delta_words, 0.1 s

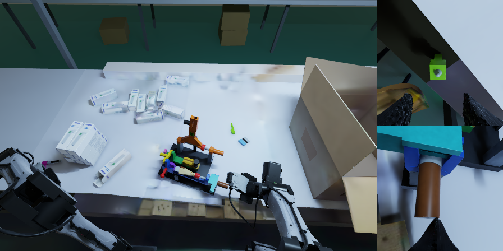R 174 782 303, -57 72 41, 33 -26 91, 0. L -554 771 283, 0 100 0, 68 0 73, 47. Camera 872, -1 78 62, 100 1 0

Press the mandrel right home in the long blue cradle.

R right 10 up 3 near 5 tipaway 0 L right 0 open 1
